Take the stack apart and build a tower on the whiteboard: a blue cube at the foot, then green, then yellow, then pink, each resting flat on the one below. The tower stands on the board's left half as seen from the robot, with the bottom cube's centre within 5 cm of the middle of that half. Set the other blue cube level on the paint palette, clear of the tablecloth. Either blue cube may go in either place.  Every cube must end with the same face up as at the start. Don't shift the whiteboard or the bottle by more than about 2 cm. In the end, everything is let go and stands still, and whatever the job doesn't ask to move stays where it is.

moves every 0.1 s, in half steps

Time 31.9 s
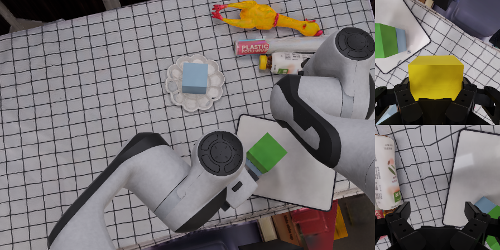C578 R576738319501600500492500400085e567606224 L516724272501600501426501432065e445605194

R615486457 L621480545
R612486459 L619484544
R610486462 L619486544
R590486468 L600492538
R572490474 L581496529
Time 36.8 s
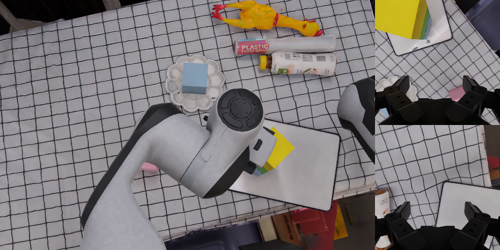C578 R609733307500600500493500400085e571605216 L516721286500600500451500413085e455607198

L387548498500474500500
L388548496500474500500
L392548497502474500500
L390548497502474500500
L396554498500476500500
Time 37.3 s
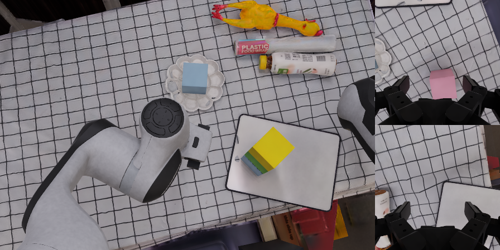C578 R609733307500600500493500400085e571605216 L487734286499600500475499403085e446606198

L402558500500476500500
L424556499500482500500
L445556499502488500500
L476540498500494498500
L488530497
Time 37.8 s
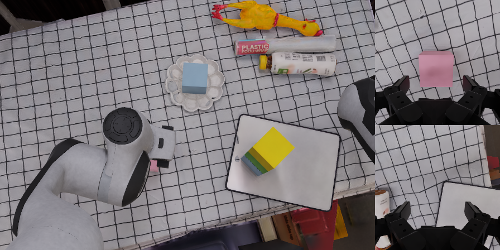C578 R609733307500600500493500400085e571605216 L471747286499600500487500401085e449607201

L500512498
L502504500
hold
hold
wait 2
L500516498
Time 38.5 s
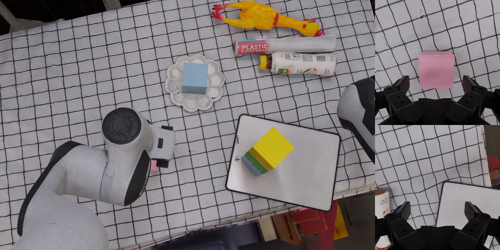C578 R609733307500600500493500400085e571605216 L471748286500600500487500401085e452608203

L500530498
L500554500
L502568500
L500560502
L501542504
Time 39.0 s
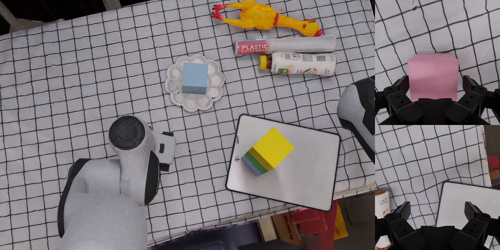C578 R609733307500600500493500400085e571605216 L471762285499600499487499401085e465613210

L503518505
L501512502
L502506500
hold
hold
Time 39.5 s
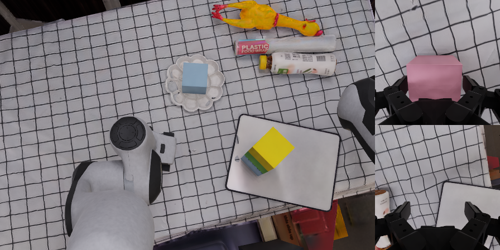C578 R609733307500600500493500400085e571605216 L471764286500600499487499401085e467614212

hold
hold
L500498500500500500460
L500498500502500500460
L500498500500500500460
L499500498500500500460
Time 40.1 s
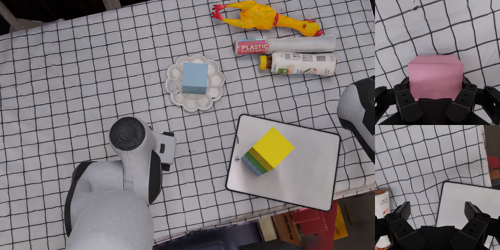C578 R609733307500600500493500400085e571605216 L471764286500600500487500401065e466614211

L499490498500500500460
L500482500500500500460
L502454500500500500460
L502432499
L511404498
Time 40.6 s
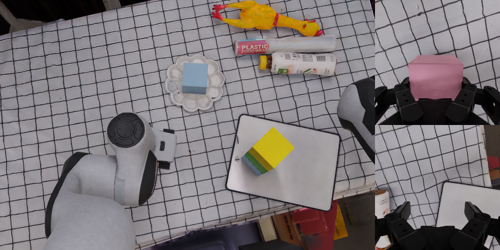C578 R609733307500600500493500400085e571605216 L472753286500600500487500401065e458610206

L517392496500504500490
L533396498500510502490
L546406498500512502490
L567418501500514502490
L580422500500518502490
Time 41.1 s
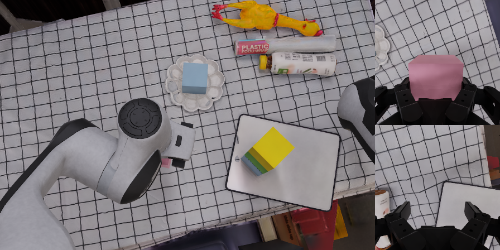C578 R609733307500600500493500400085e571605216 L484728286500600500476500403065e437605195

L593428499500522502490
L598432500500524500490
L609440501498526500490
L611444501498526500490
L612448504500526502490
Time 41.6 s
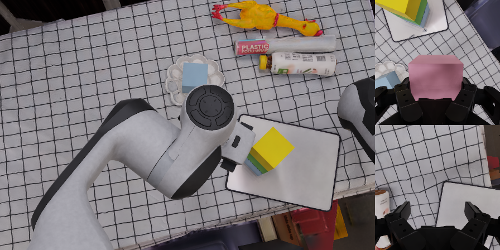C578 R609733307500600500493500400085e571605216 L511712285500600500454500411065e445605196

L613446502500526500490
L611450501498526500490
L615450502498528500490
L610466503498526501490
L606476502498524501490
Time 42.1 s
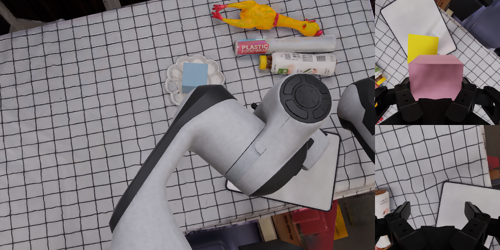C578 R609733307500600500493500400085e571605216 L540700285499600500434500425065e462608197

L577504504498520500490
L559522502500514500490
L526532502500506500490
L516528502
L506512501
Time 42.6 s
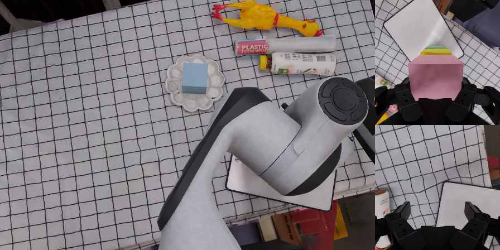C578 R609733307500600500493500400085e571605216 L550705285498600500428499431065e473612199

hold
hold
hold
hold
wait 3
L500512500
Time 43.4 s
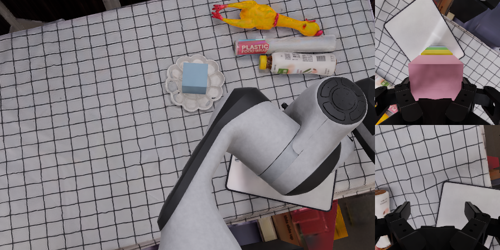C578 R609733307500600500493500400085e571605216 L550705285499600500428499431065e473612199

L500522500
L498526500
L500522500
L500512500
L500508500
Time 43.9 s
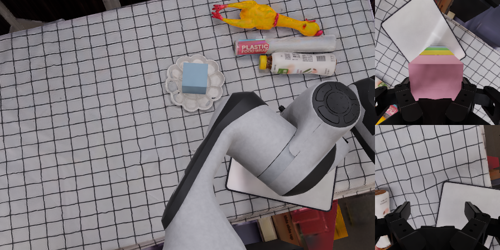C578 R609733307500600500493500400085e571605216 L550710285499600500428499431065e474613199

L500504498
hold
hold
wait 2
L498500500499500498521
L498500500499500498521
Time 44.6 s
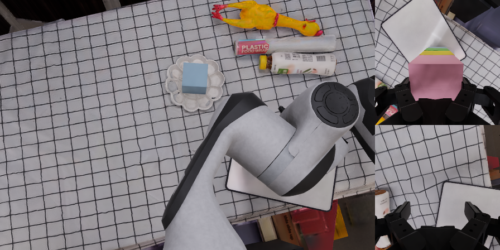C578 R609733307500600500493500400085e571605216 L550711285500600500428500431068e475613199

L498498500500500500521
L500498498500500500513
L502488499
L498480501
L492454506
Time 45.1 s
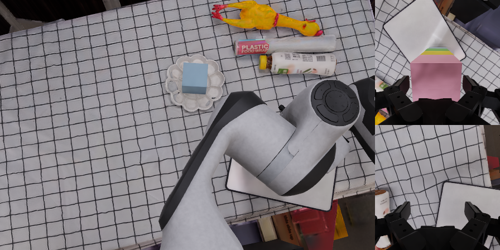C578 R609733307500600500493500400085e571605216 L550708285500600500428500431085e473612199

L487438513
L468432533
L450440548
L447460551
L459468542
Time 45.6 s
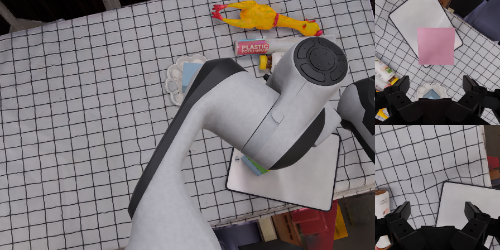C578 R609733307500600500493500400085e571605216 L542694294500600500428500431085e469611200

L478482524
L486488515
L494496507
L499498504
hold
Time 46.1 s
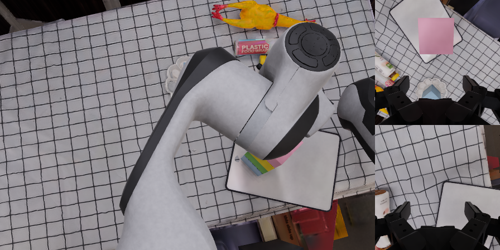C578 R609733307500600500493500400085e571605216 L538691298500600500428500431085e468611201

hold
hold
hold
hold
hold
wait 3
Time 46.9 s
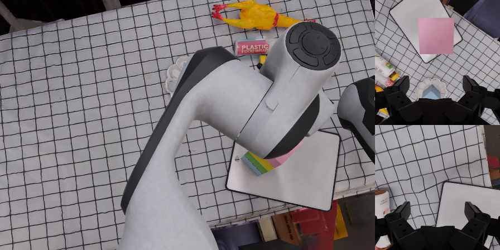C578 R609733307500600500493500400085e571605216 L538691298500600500428500431085e469611201

hold
hold
hold
hold
hold
